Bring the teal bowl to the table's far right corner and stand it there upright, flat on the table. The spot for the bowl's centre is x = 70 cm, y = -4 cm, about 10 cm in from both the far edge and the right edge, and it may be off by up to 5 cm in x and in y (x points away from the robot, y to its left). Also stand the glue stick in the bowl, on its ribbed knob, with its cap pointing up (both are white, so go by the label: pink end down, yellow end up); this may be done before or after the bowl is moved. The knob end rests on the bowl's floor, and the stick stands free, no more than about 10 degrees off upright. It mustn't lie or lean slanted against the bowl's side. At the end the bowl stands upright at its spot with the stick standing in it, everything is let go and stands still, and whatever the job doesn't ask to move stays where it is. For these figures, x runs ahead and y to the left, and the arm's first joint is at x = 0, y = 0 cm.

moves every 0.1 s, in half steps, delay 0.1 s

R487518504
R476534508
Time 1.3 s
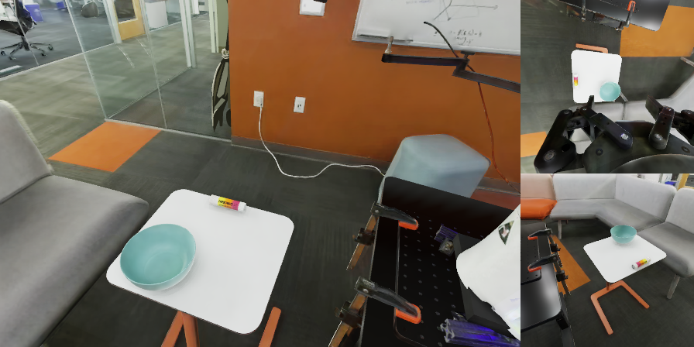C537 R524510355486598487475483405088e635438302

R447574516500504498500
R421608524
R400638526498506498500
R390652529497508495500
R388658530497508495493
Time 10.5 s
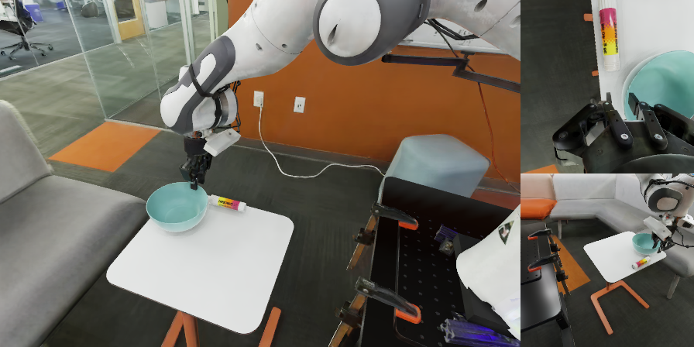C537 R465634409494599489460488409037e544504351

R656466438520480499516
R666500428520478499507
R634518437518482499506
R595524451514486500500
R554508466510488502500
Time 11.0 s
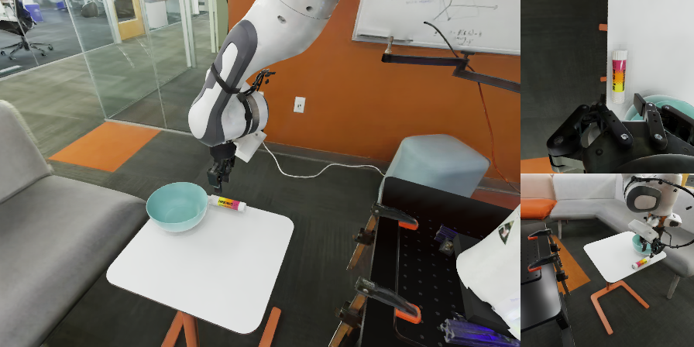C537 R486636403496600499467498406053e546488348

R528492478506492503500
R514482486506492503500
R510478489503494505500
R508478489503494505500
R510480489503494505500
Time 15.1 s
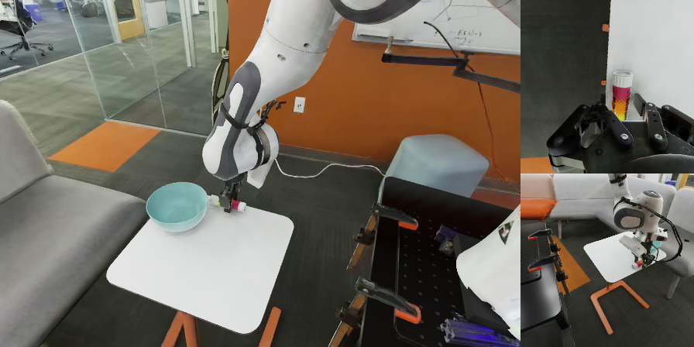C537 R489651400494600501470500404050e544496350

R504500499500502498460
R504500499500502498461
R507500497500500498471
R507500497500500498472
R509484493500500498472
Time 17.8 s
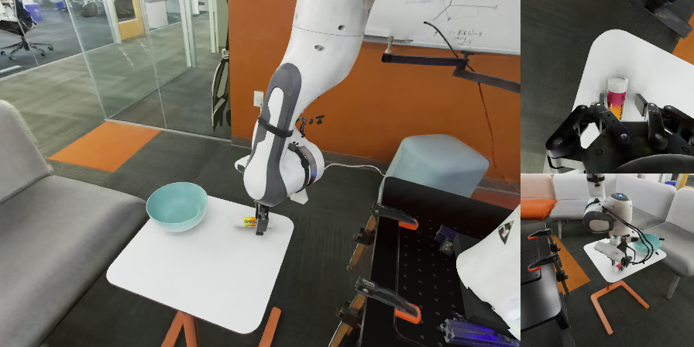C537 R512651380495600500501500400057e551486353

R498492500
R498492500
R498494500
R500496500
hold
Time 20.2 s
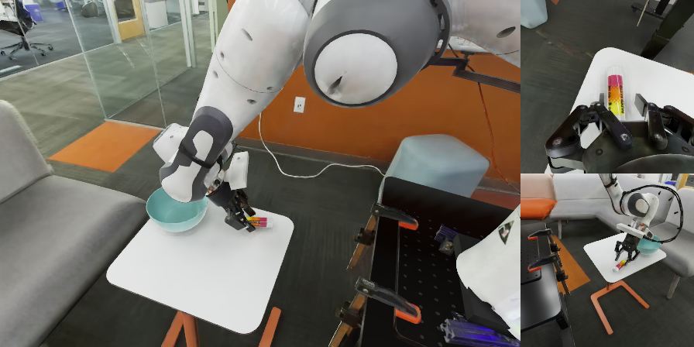C537 R507648381562578497498498400057e534509331

R490512511505502493500
R493508507505502495500
R495508505503502494500
R493508505
R489506504
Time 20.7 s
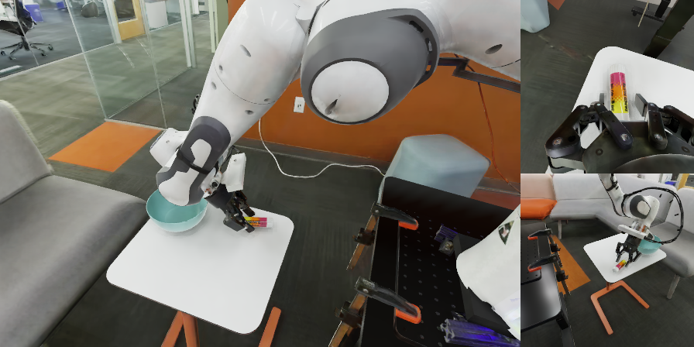C537 R507649382565576497497499400057e533514332

R489504504
R491500503
R496498501
hold
R502496498
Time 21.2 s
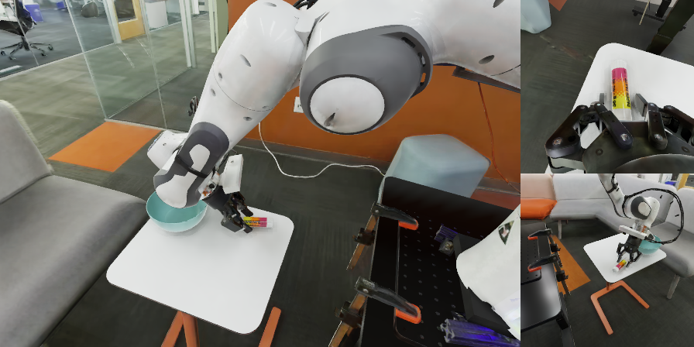C537 R506650382565576498497500400057e533516332

R502498498
R503498496
R503498496
R503498496
R503498496
R503498496
R503498496
R503498496500500500460
R505498497500500500460
R505498497500500500460
R505496497500500500460
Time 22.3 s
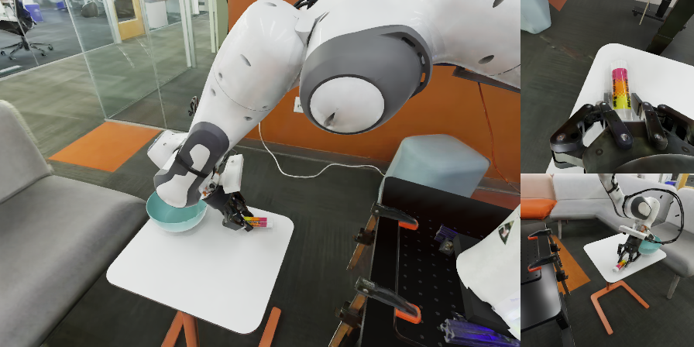C537 R506650382565576498497500400033e533516332

R503496496500500502467
R503498496500500502471
R500474498501500504471
R498452498501498508472
R494410499502494527490
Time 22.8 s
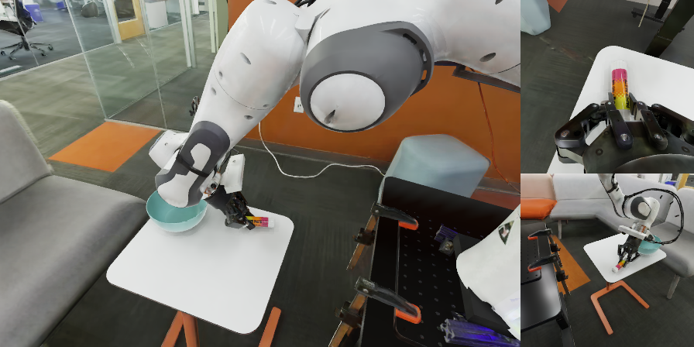C537 R507649382565576498497500400029e534511331

R496412499500494526490
R503376496499490540490
R509344493498488552490
R513316492498486564490
R517294485495486570490
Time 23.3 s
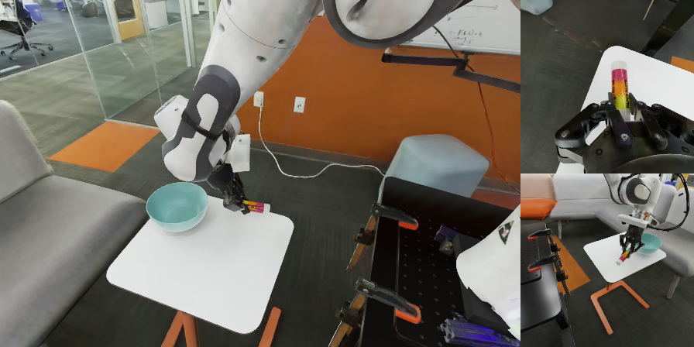C537 R500630386542591504503503400029e541486329

R533292473491488569490
R520310467487488569490
R486324475486486573490
R416358490489484577490
R369390509491484578490
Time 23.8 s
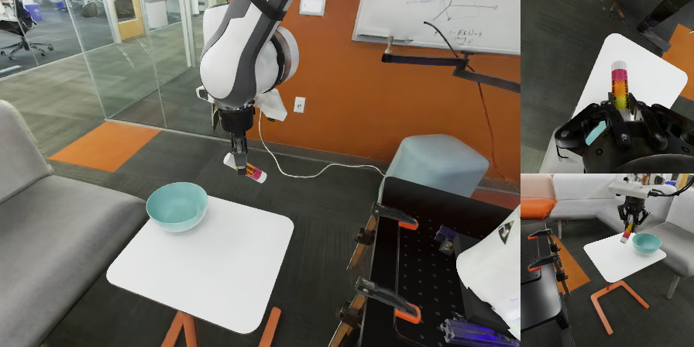C537 R496596383499600498510498401029e561455329

R336446522494486576490
R320494533494486574490
R319550543492488572490
R317590553490488571490
R347628558489490567490
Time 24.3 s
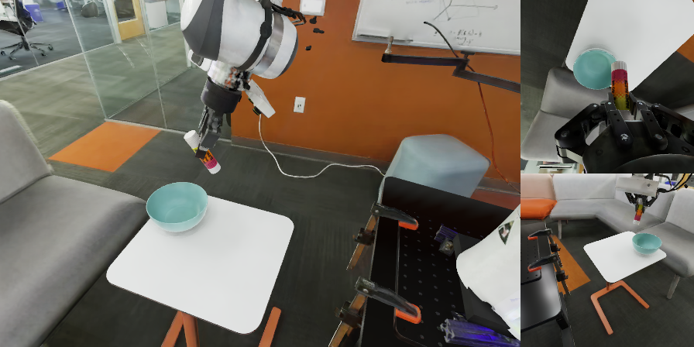C537 R468590380456589488522498402029e568457341

R387616560491498553490
R407628562491500553490
R428592557495504542490
R441580551496504538490
R453576549496506534490
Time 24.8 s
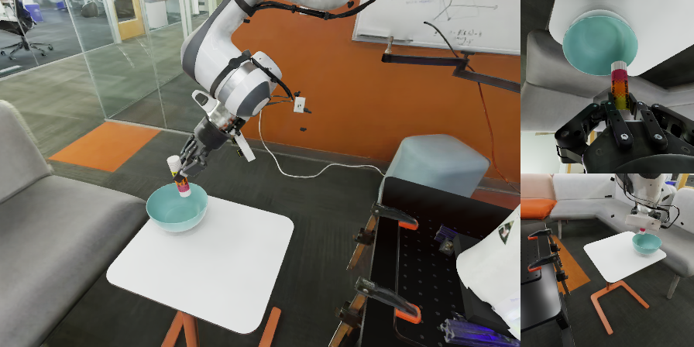C537 R456609382434572478529498404029e567479365

R465554543498506524490
R471536540499508516490
R475520539500508510490
R478506535501508508490
R482504534501508506490
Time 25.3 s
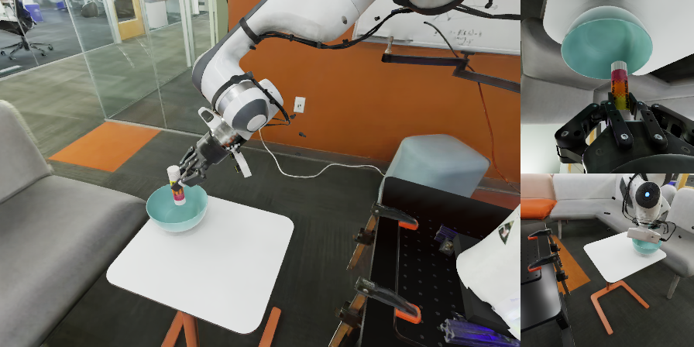C537 R453615383428566477529499404029e569491373

R486506534501508506490
R491510529501506504490
R497512520
R500510510
R499504504
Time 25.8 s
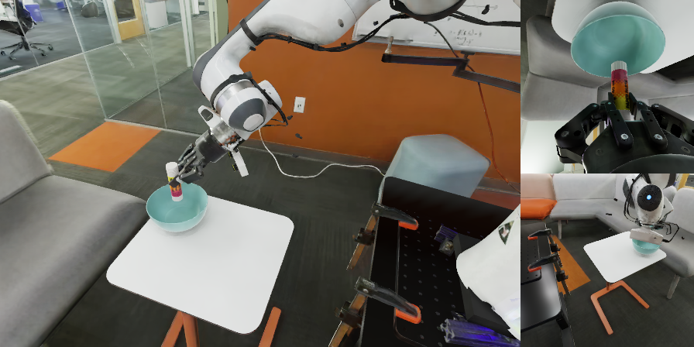C537 R451616388426564480526500404029e569493373

hold
R500494498
R501494496
R504496499
R504498499
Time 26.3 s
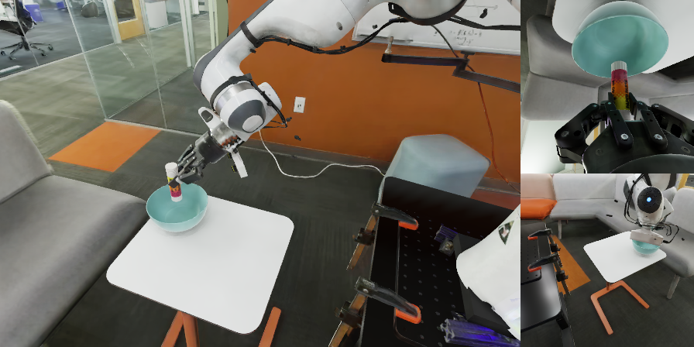C537 R450616388426564480526500403029e569494374

R506498499
R506498499
R504498499
R504498499
R505498497
R504510499
R504520499
R502552498
R502584498
R500602500
R493608505
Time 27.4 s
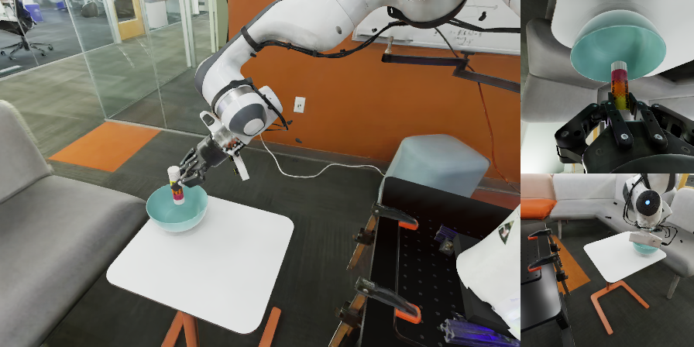C537 R452622387427565479527500404029e569497374

R487590508
R482570509
R480552511
R482542511
R484532510e494540501
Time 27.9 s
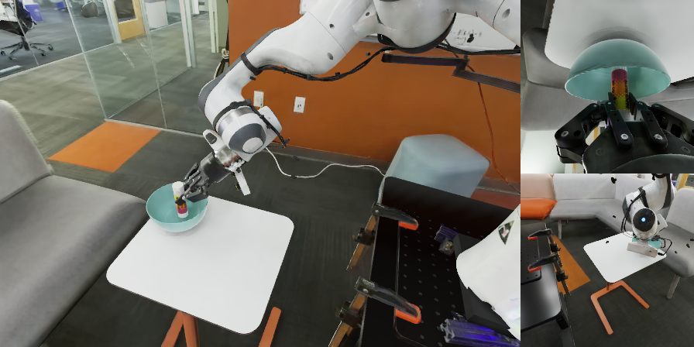C537 R452633387426565480526499403029e567506375

R487526506e496534501
R489522504
R489518504
R489516504
R489516504
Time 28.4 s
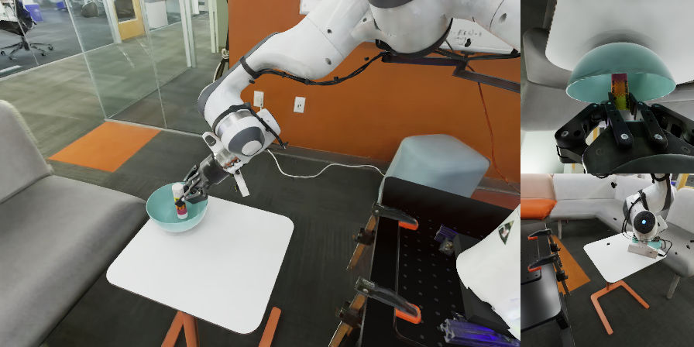C537 R452634388426565480527500404029e567508375

R491516503
R494512501
R496508501
hold
R502504500
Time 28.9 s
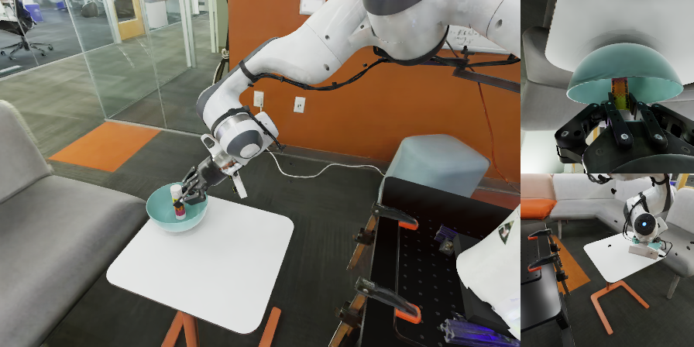C537 R450635388426564480526500403029e567510375

R504504499
R504504499
R504504499
R504504499
R504504499
R504504499
R504504499
R504504499
R504502499500500498540
R504502499500500498540
R504500499500500498540
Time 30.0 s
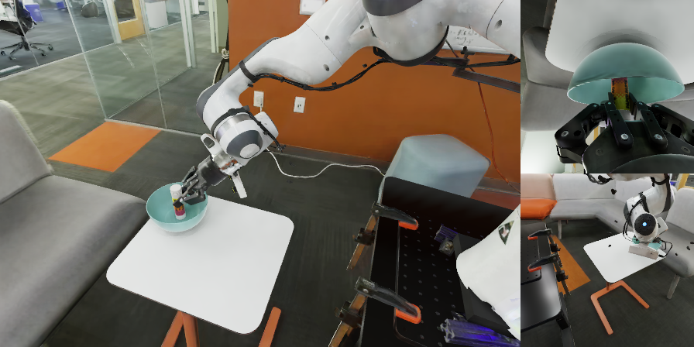C537 R451636388426564480526500403038e567511375

R501494496500500500540
R500480500500498502540
R504470503502498502531
R519448507502498502521
R535428510502498502511e549442522
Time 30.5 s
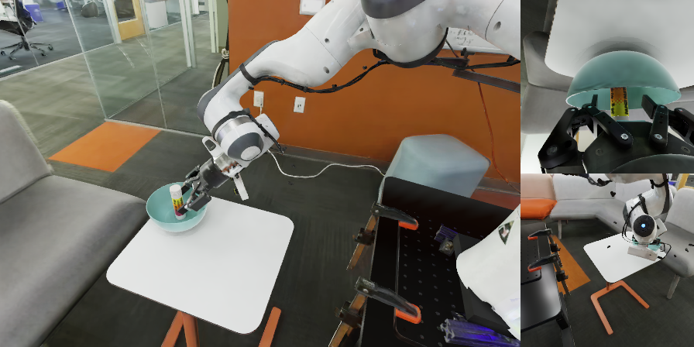C537 R452637389427565481525500403088e569509377

R557398513e570412528
R573374514
R585364512
R592362507
R580382495500494500500
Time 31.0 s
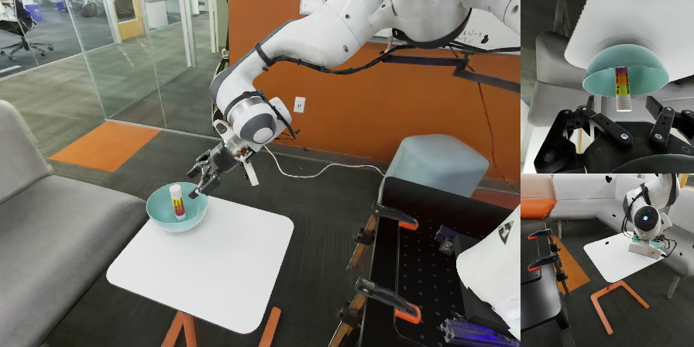C537 R461623395426565483523501403089e577500379

R563402484498492500500
R541428474498492502500
R523448471495494503500e526446490
R512460474495494503500
R508466477495496503500
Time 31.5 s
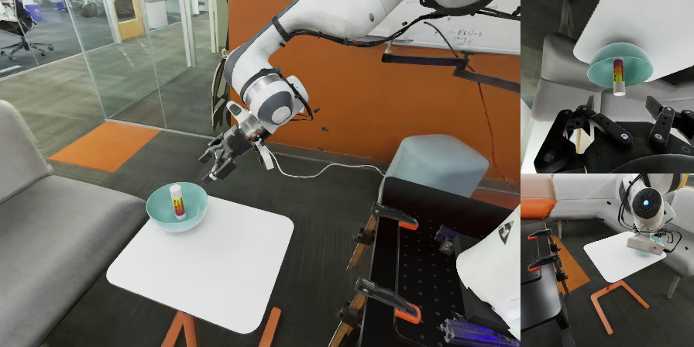C537 R468615395427566482524501403089e584489379

R505466483497496506500
R504464487497496506500
R504466490497496506500
R505474495
R503484496
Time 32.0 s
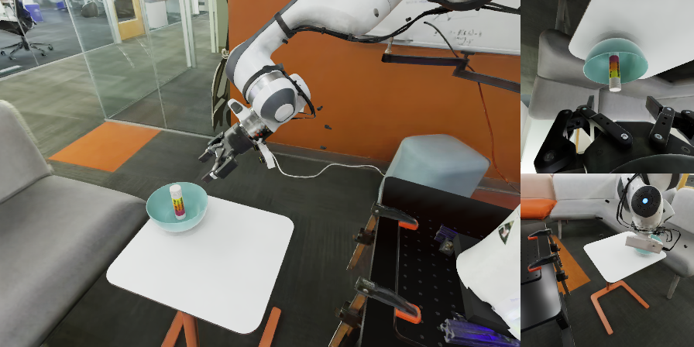C537 R469611394426564480526500404089e585487379

R501494496
hold
R496504499
R496506501
R495504503
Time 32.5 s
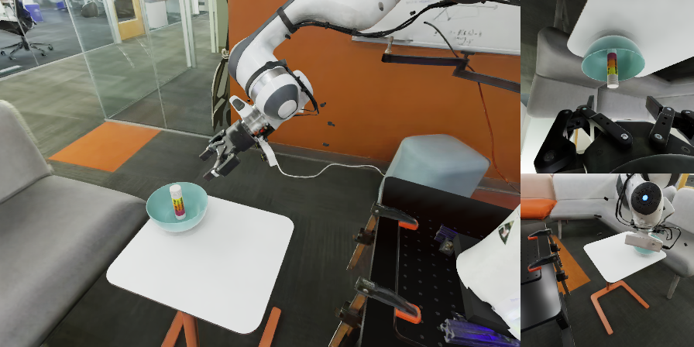C537 R470610393426564479527500404089e585485379

R495504503
R495504503
R495504503
R495504503
R495504503
R495504503
R495504503
R495504503
R495504503
R497504504
R498504502
R500504502
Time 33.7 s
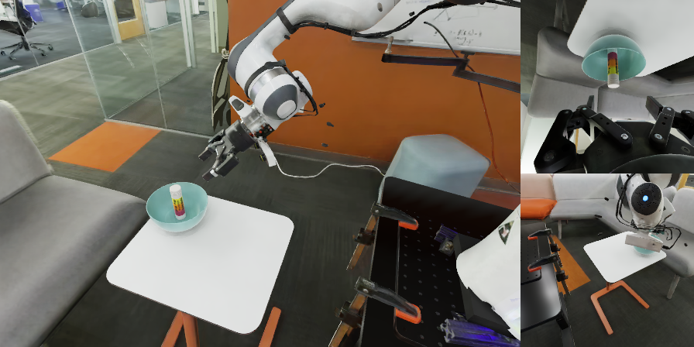C537 R469611393426564479526499404089e585486379

hold
hold
hold
hold
hold
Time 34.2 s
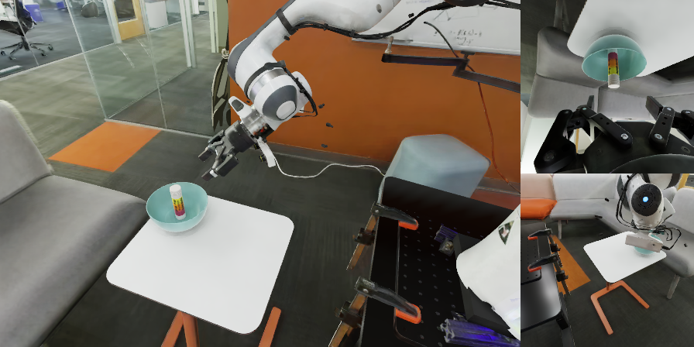C537 R469611393426564479526499403089e585486379

done
